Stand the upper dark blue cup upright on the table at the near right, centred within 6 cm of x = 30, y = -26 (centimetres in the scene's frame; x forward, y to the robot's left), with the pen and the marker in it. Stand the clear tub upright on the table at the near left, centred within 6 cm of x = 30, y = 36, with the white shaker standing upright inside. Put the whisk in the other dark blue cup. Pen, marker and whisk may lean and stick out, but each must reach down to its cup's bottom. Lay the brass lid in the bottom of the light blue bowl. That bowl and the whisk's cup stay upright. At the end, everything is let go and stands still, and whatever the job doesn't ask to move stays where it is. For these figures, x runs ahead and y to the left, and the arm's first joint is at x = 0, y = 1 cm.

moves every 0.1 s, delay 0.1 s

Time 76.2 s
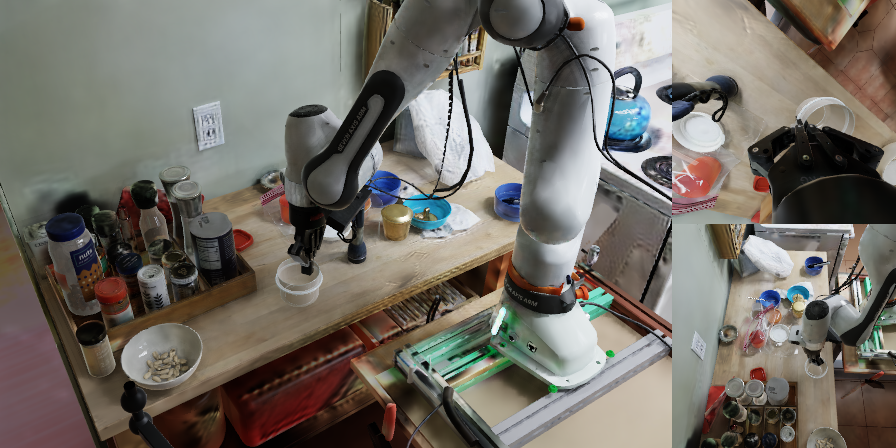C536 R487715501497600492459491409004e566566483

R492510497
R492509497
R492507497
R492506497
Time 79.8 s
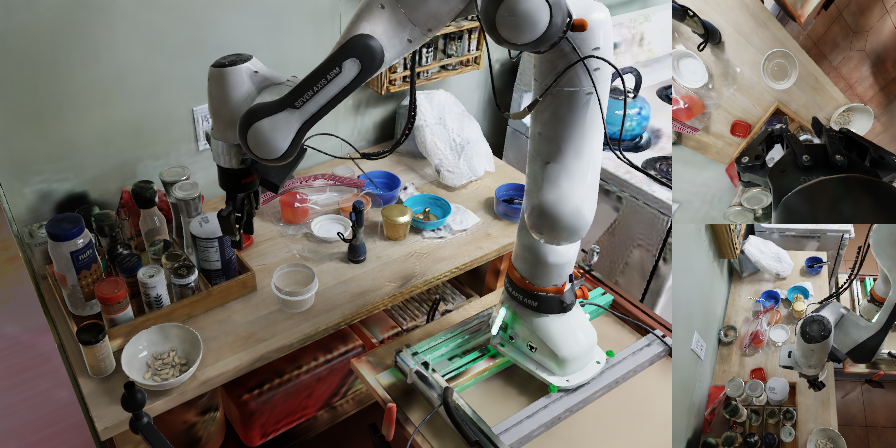C536 R454685491497600495470494405050e562568480

R448497492503494498500
R447499493503494498508
R446501493502495498500
R446503493502495498508
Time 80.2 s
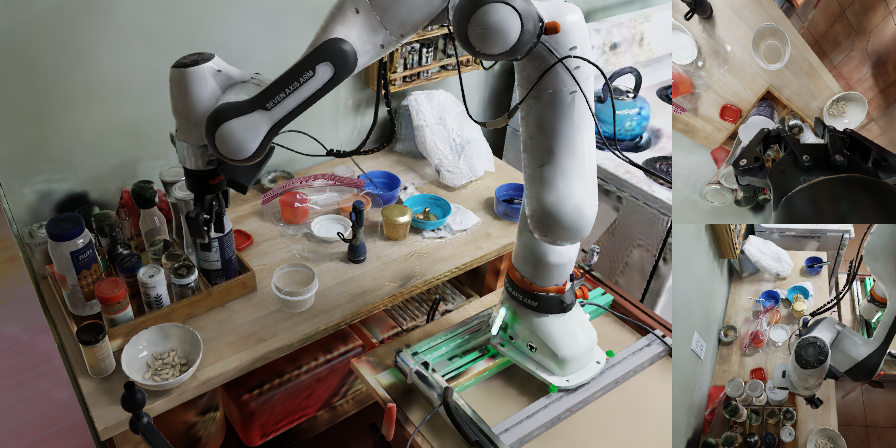C536 R440684487498600496475496403059e552573481

R445505493503495498500
R459505497502496498500
R461506497502496499500
R464506499502497499500
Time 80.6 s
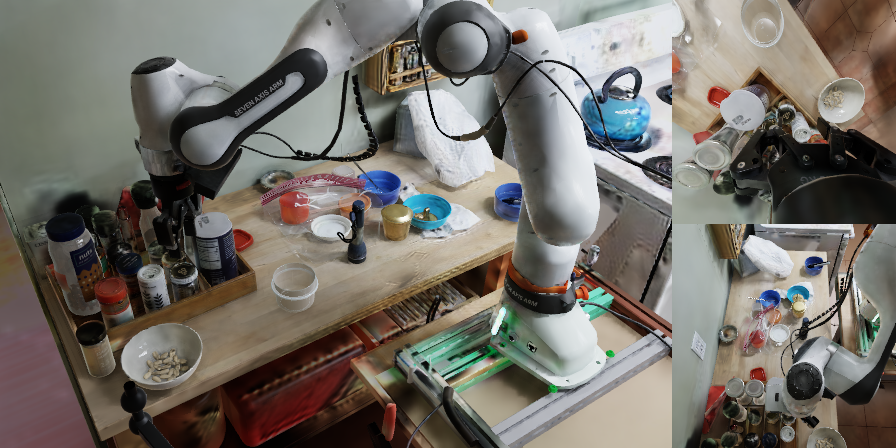C536 R428685483499600497479497402064e543580481

R466504499503497499500
R474503500502498499500
R476503501502498499508
R479503502502498499508
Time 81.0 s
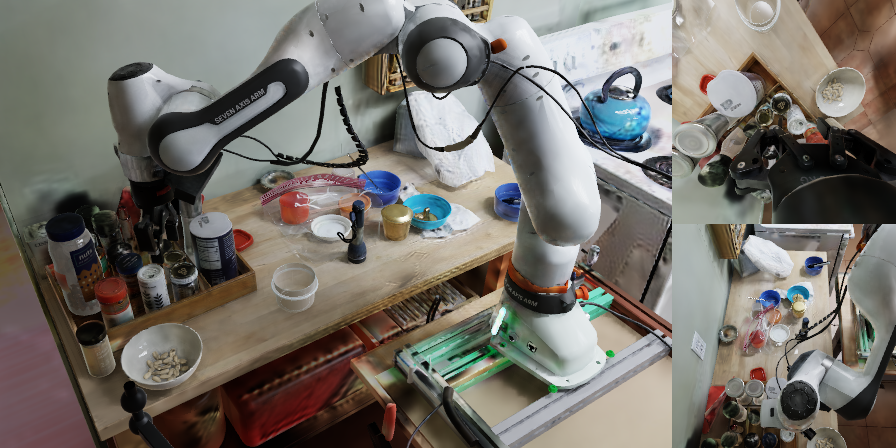C536 R421686482499600498482498402065e537585481

R480503503502498499507
R482503503
R483503503
R484503504
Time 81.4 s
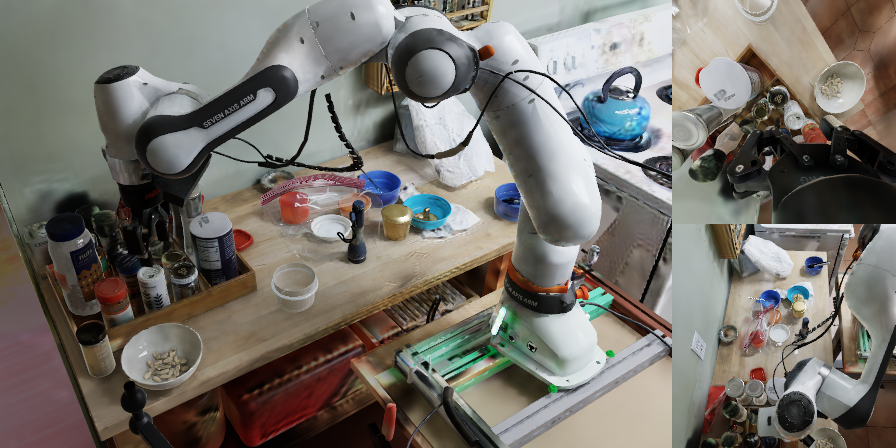C536 R417686481500600498483498402072e533589481

R485503504502498500500
R486502504
R489502505
R492501505
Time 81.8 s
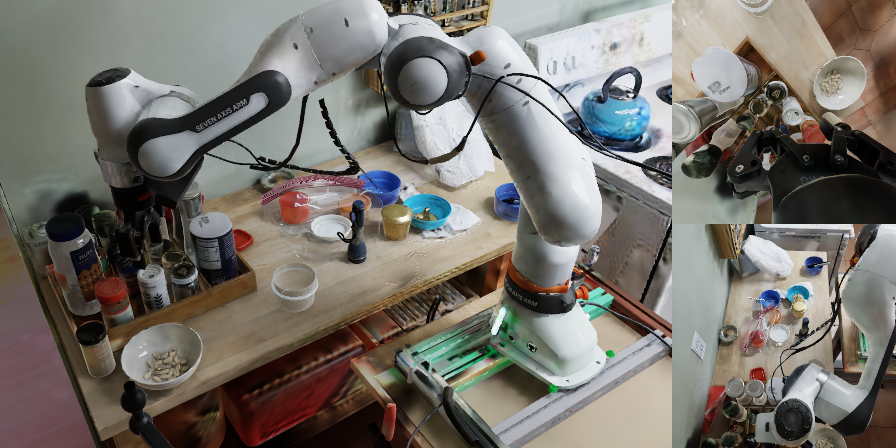C536 R414687480500600498484498401072e531591481

R494501506
R496500507
R496500507
R497500506
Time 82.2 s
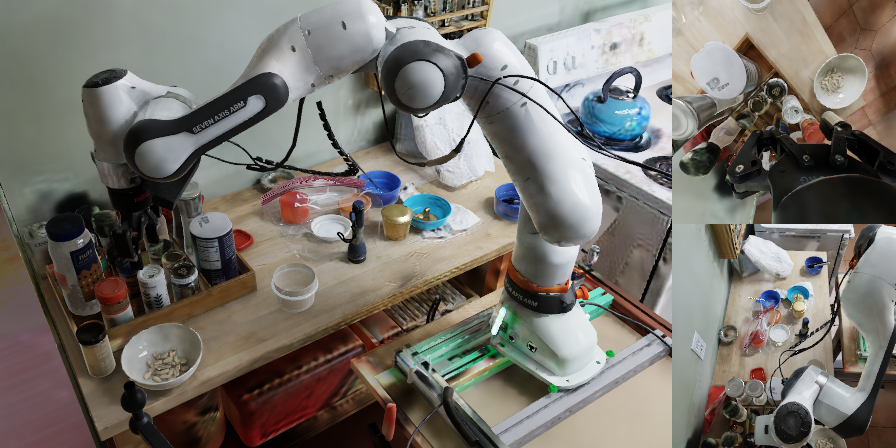C536 R413687481500600499484499401072e530593481

R498501504
R499501502
hold
hold
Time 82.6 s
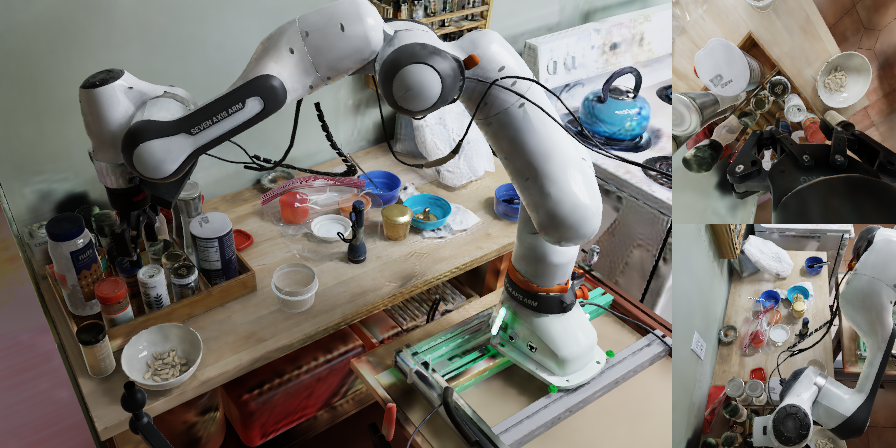C536 R412687482500600500484500401072e530593481

hold
hold
hold
hold
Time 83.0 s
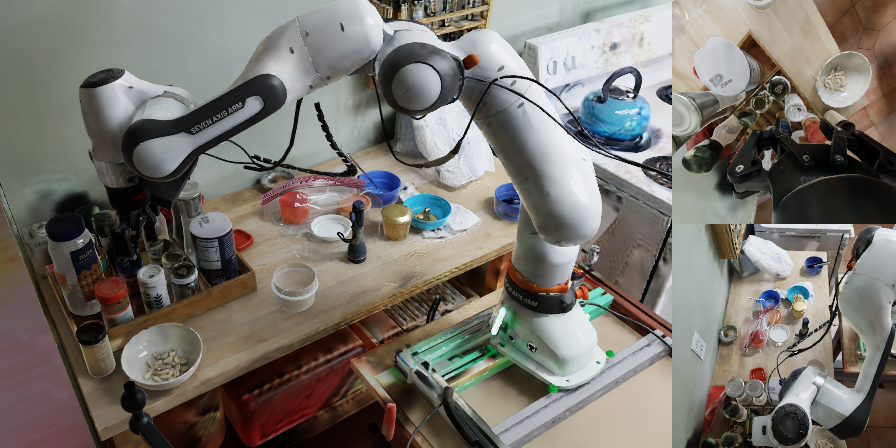C536 R412687482500600500484500401072e529594481

hold
R502513500
R502526501
R502536501
R501539502
R500536502
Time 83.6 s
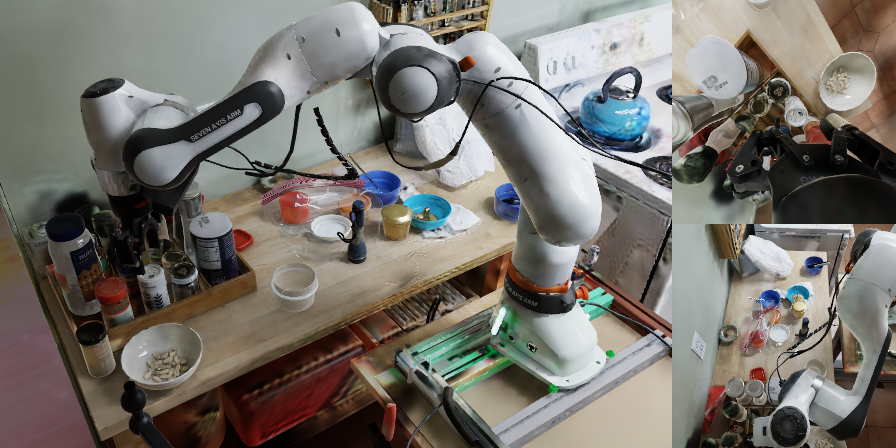C536 R413694481502600499485500401072e528596482

R500524502
R500518501
R500514501
R500513501
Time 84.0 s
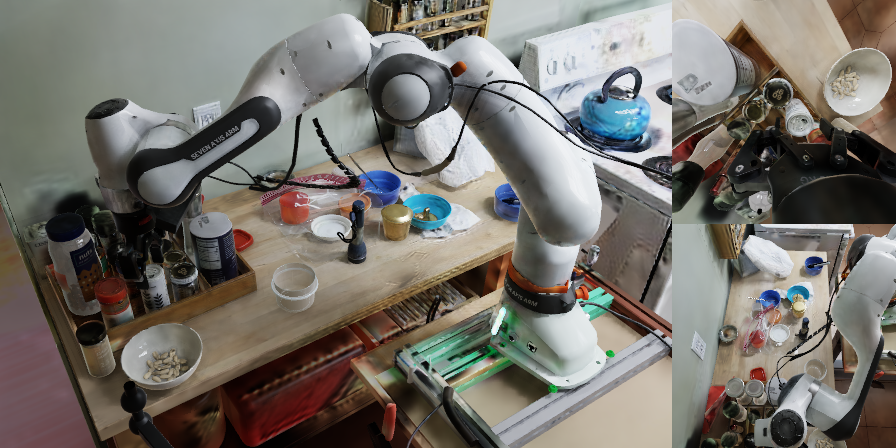C536 R413701481502600499485499401072e526598482

R500514502
R500514502
R500514502
R500513502
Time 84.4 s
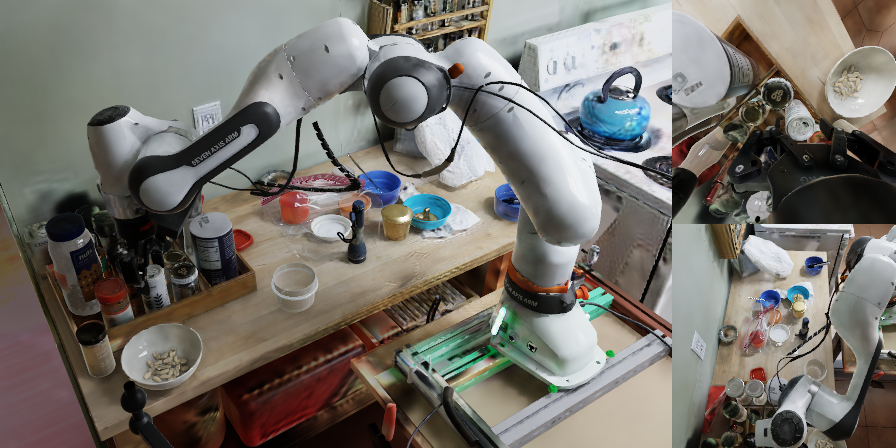C536 R413704481502600499485499401072e526599482

R500512503
R500509503
R500506503
R500504503
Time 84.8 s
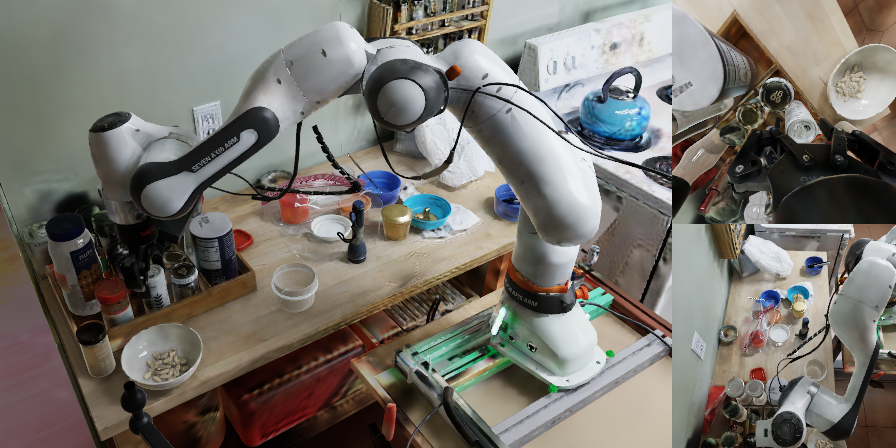C536 R413706481502600499485499401072e525600482

R500503503
R501502503
R502501502
R503499501
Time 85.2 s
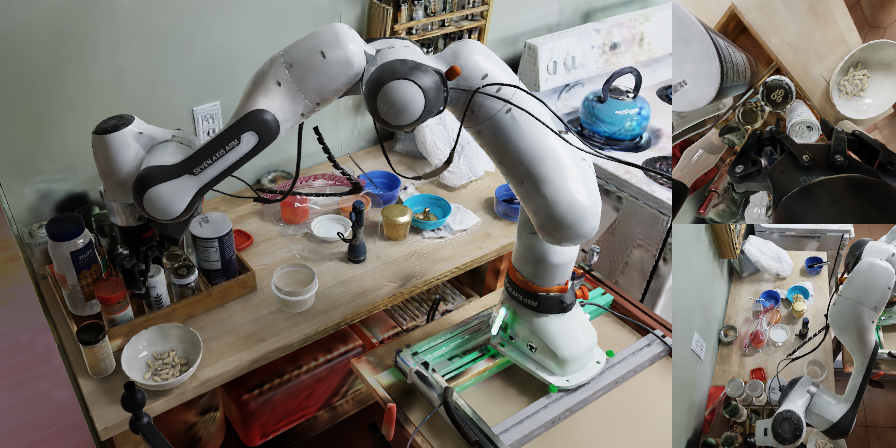C536 R412708482500600499485499401072e525600482

R503497499
R502496499
R502496499
R501497499
